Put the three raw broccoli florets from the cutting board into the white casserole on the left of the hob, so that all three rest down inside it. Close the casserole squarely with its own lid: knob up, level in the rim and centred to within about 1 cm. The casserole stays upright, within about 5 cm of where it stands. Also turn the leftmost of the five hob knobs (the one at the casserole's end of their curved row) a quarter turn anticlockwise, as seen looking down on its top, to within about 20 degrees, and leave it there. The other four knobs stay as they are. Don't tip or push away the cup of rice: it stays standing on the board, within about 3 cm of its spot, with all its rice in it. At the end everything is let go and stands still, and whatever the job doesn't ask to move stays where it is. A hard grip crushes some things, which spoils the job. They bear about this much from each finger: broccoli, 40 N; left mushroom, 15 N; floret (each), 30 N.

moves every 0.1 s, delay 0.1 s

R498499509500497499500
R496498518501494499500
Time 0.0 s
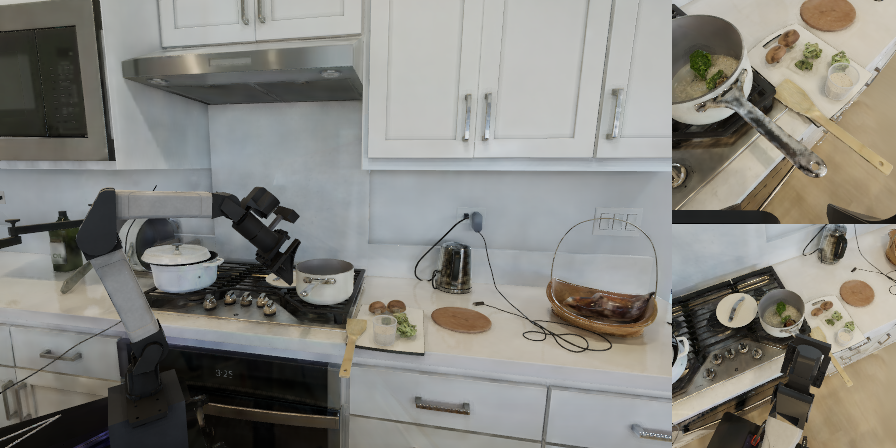C509 R466575473559571539553502416075

R490496537502488497500
R487496551502484496500
R481497563503481496500
R477499567503480496500
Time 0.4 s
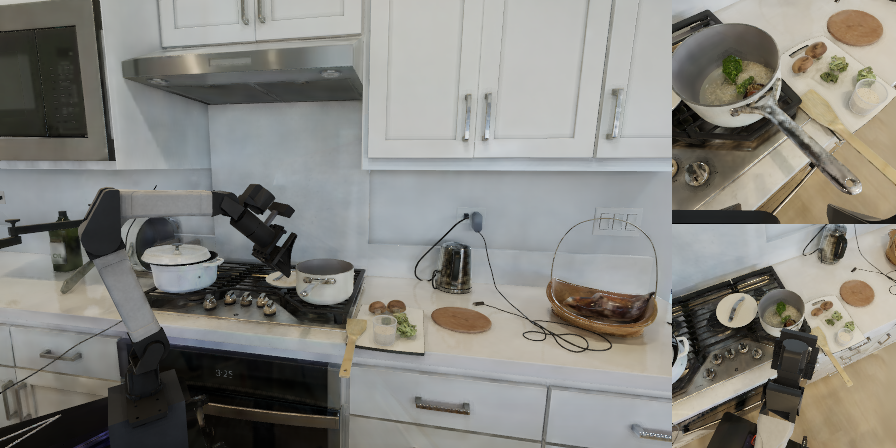C509 R461573487554567550567502425075

R471498566503480496500
R467497566504480496500
R462496564504480496500
R458496563505480496500
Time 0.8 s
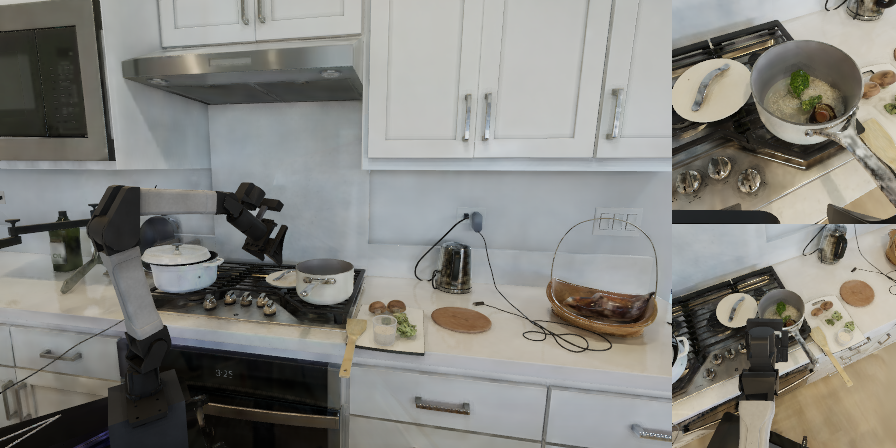C509 R448571509543563565583502444075

R452498560505480496500
R448498559505480496500
R442499555505480497500
R438498553505480497500
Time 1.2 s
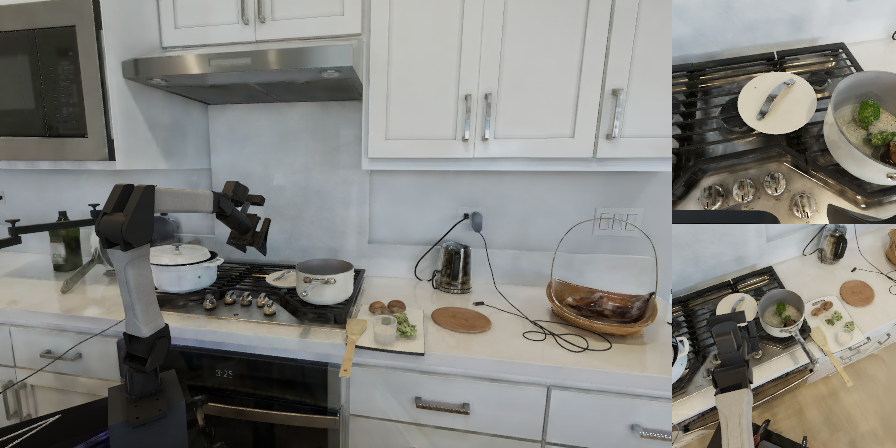C509 R430570527527557577594502465075

R433499548505480497500
R429499545506480498500
R425500540506480498500
R423501536506481498500
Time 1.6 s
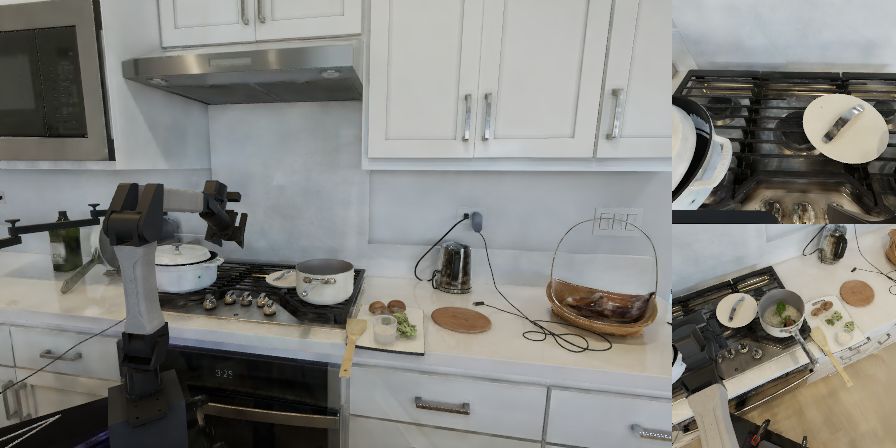C509 R405568541509552585599502489075

R418501530506480498500
R415501526506480499500
R417501519505481499500
R418501515505482499500
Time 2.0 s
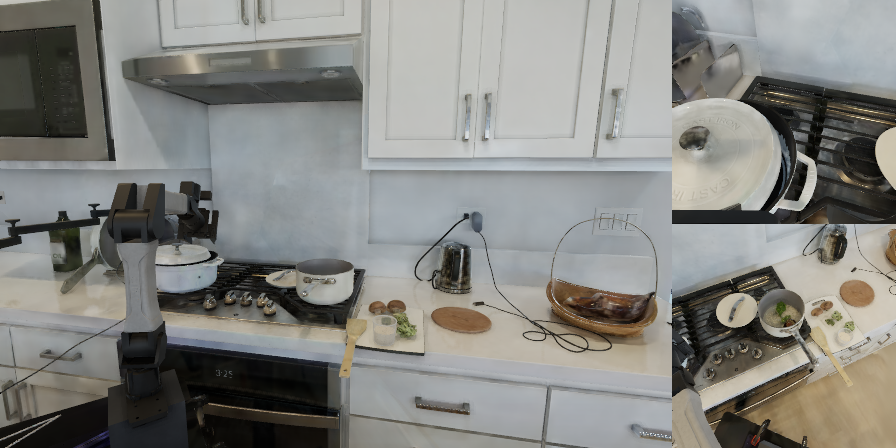C509 R376567548488546588599501513075

R434502510504486499500
R449504507503489500500
R475506505502495499500
R491507506
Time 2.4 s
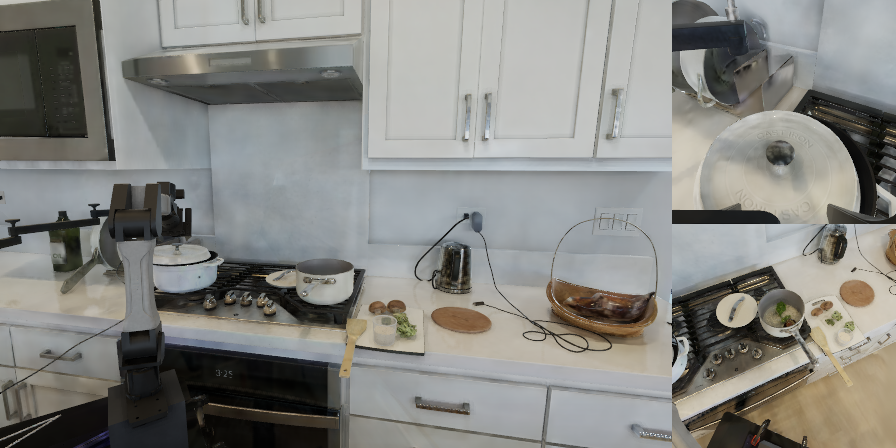C509 R355565549474542587596501529075

R500508506
R501510505
R501511504
R501512504
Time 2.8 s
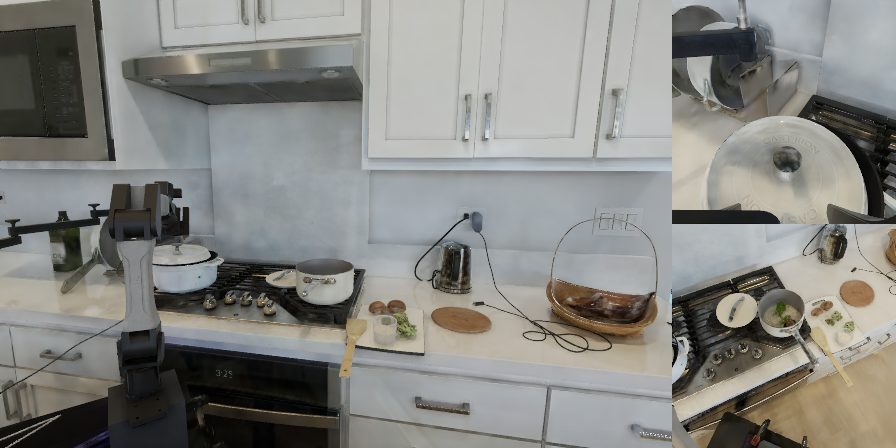C509 R355565550474540588596501529075

R501511503
R501509502
R501505501
hold
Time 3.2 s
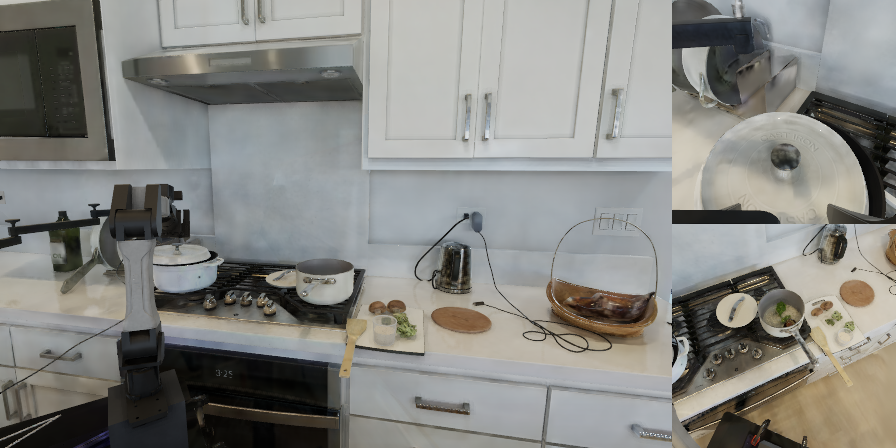C509 R355567551475542587596500528075

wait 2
R498504505
R497507512
R494515524
R491518534
R490518537
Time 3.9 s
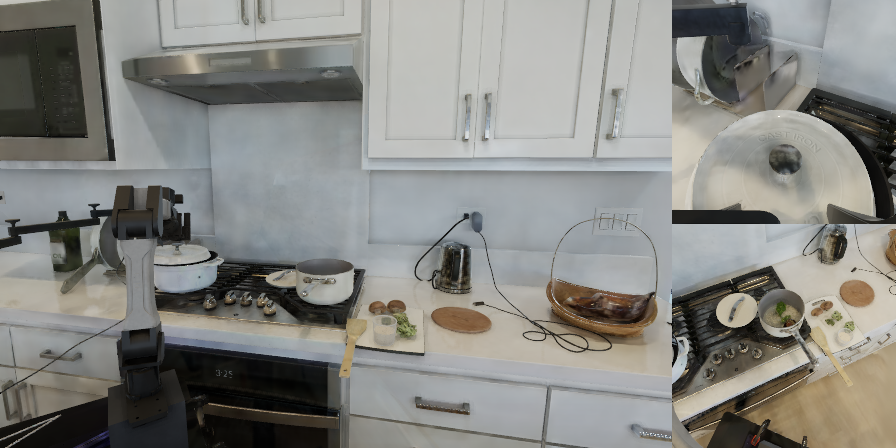C509 R353573556475544586596499528075

R491515537
R493507531502501501483
R494499527503501502483
R497496520503501501493
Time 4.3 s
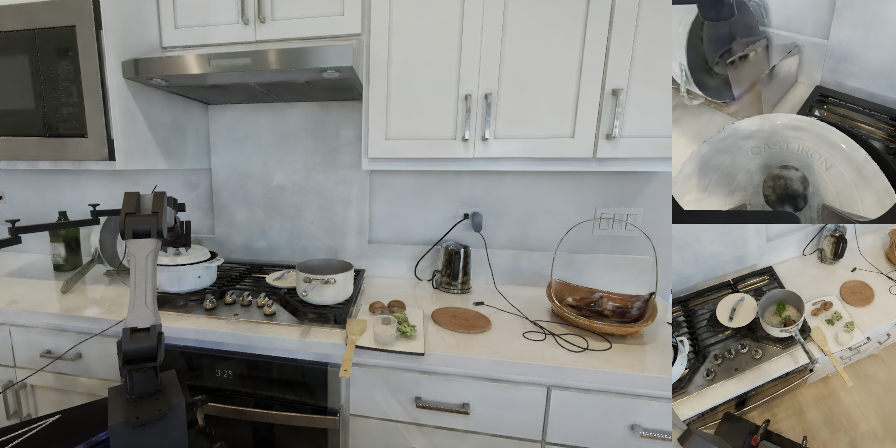C509 R350579567475544586596499528049

R498498514502500501509
R499499508
R500497505
R501496504
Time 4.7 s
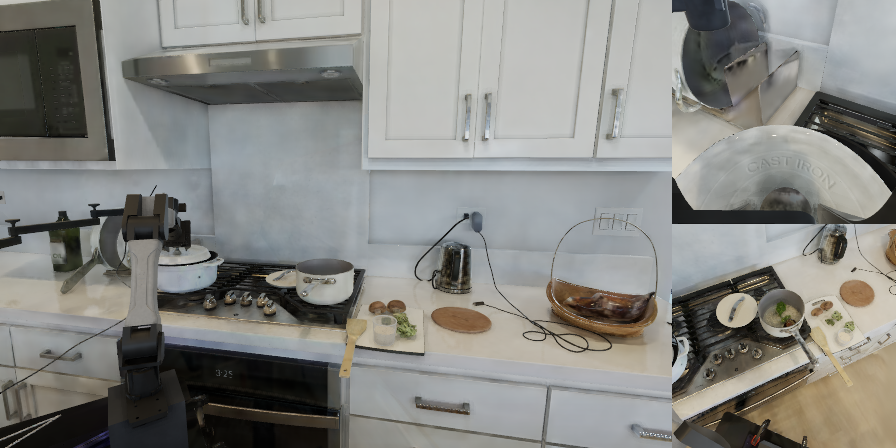C509 R349580570475543587596499528058

R501496503
R501496503
R501496503
R501497503
R501499502
hold
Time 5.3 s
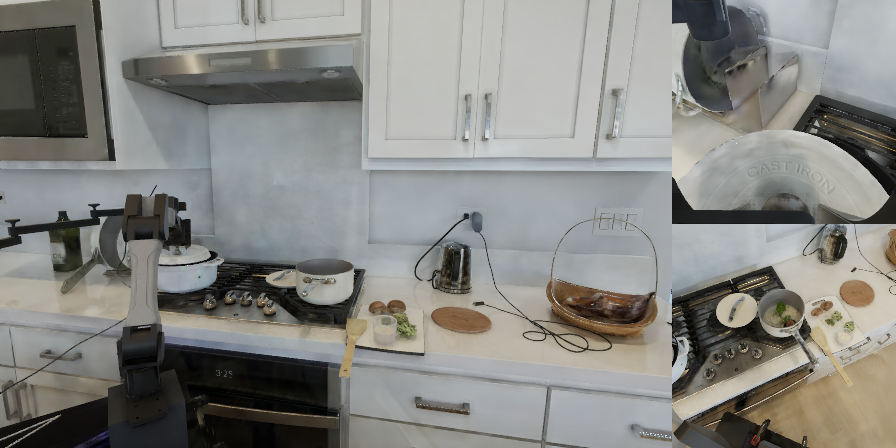C509 R350578570475542587596499528058

hold
hold
hold
hold
R500500499499500500460
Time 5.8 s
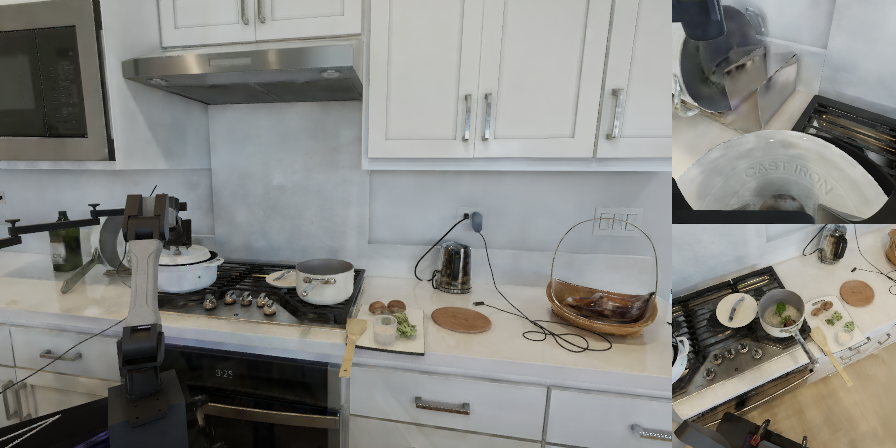C509 R350579571475542587596499528058

R500500499499500500460
R500500499499500500460
R501500499499501500465
R501500499499501500465
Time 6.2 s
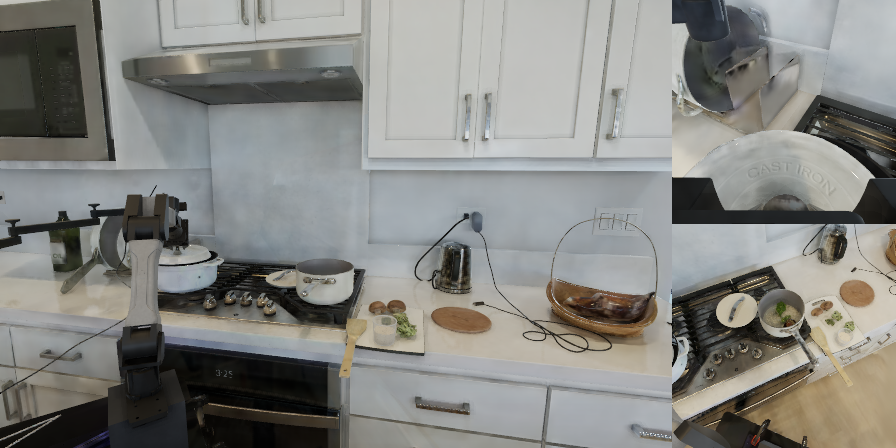C509 R349579571474542587596500529036

R501500499499501500465
R501494500
R501487500501501500490
R501476501500501500490
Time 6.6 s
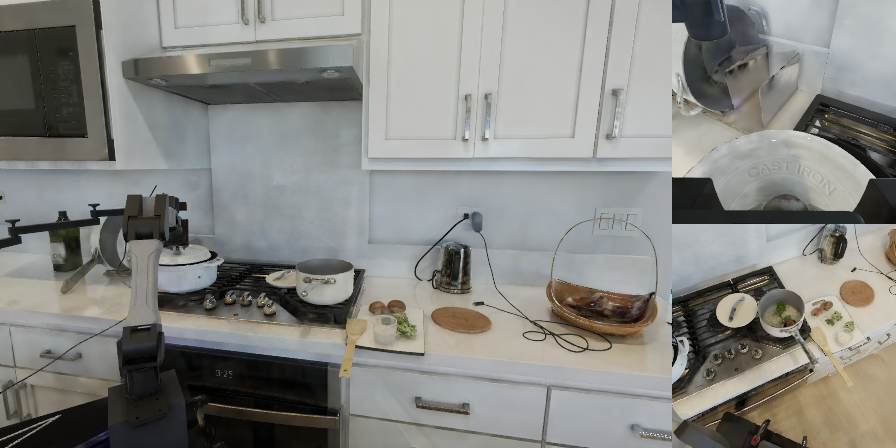C509 R349579570474543586596500529036

R500464502
R500457503501501500490
R499449504503501501490
R499449505507500502490
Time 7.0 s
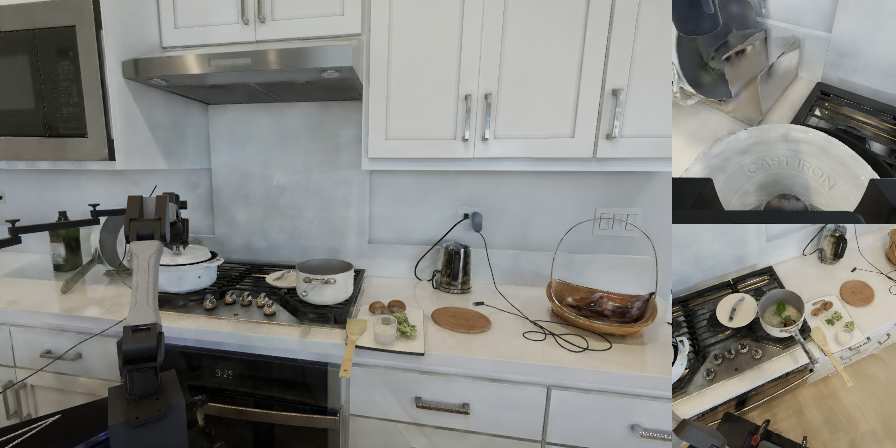C509 R350579570476554581596500528035

R499448505511500503490
R498448506514500504490
R498448507514500504490
R498448507514500504490
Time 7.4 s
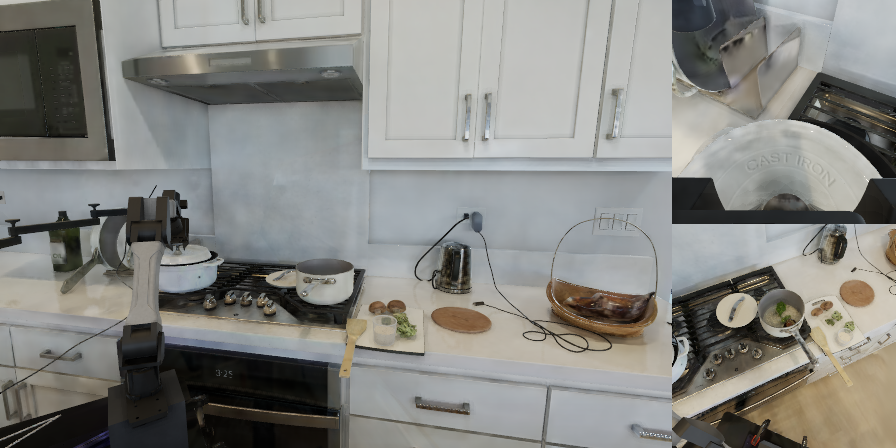C509 R350579569477556579596500528035

R498448507514500504490
R498449508515500505490
R498449508515500505490
R498450508515500504490
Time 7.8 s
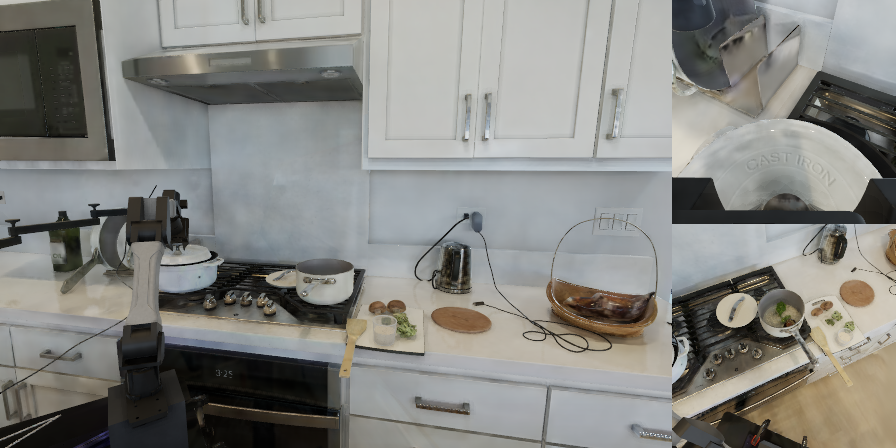C509 R350579569477557579596500528035

R498451508515500504490
R498452508514500504490
R498454508514500504490
R497456507514500504490
R497461507513500504490
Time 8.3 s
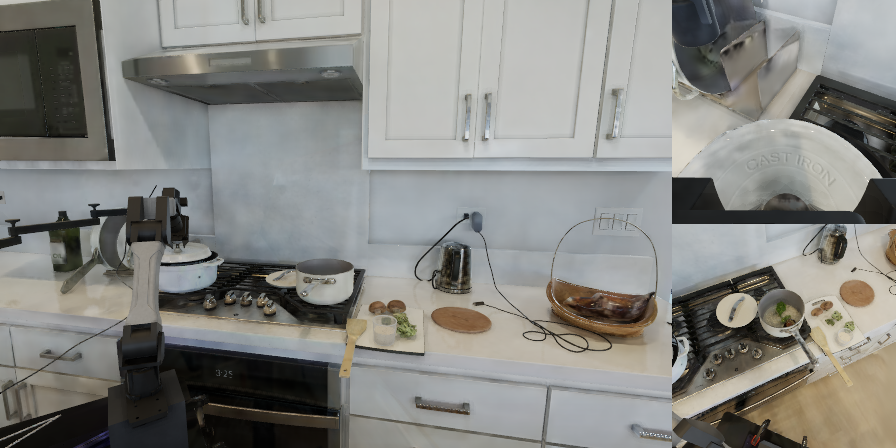C509 R350575569477555580596500528035

R497470508511500504490
R496481510509500503490
R496493512506500502490
R496501511504500501490
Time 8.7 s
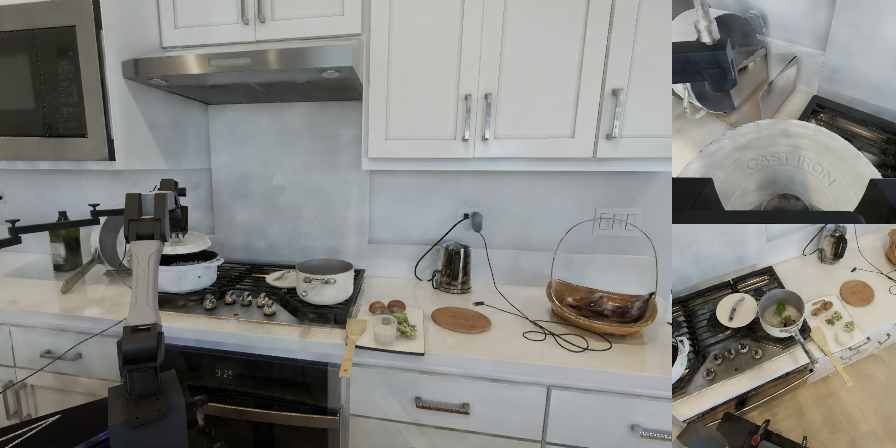C509 R350567569476548584596500528035

R496502510503500501490
R496502510503500501490
R496502510503500501490
R496502510503500501490
R496502510503500501490
R497501510503500501490
R497500510503500501490
R497499509504500501490
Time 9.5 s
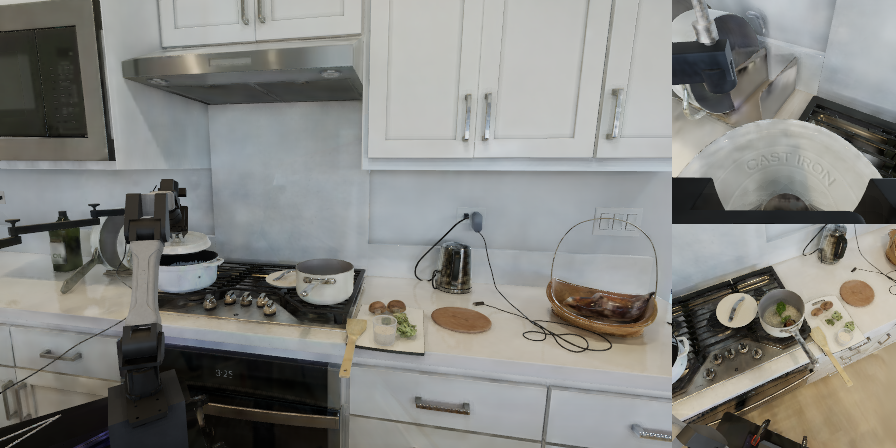C509 R350568570476549584596499528035

R497495507504500501490
R498491506505500502490
R498489505505500502490
R498489505505500502490
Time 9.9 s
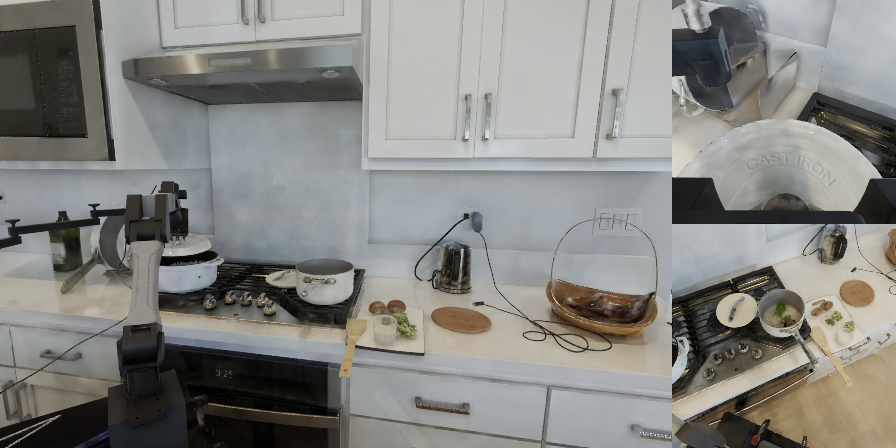C509 R350570570476550583596499528035

R503486507505501502490
R508483509505502502490
R523479513505505502490
R539477516505508502490
R559481519505511501490
R574488520503514500490
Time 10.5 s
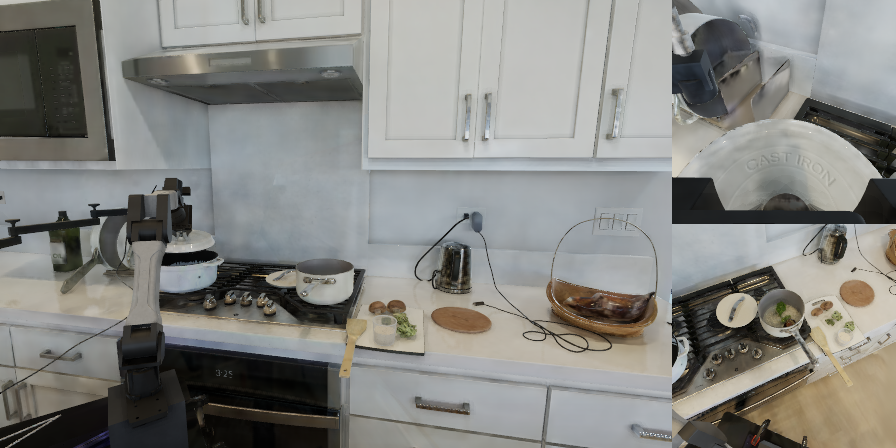C509 R357564573480547586597500523035

R584495517502516500490
R585498514501516500490
R582499509501516499490
R577499506501514499490
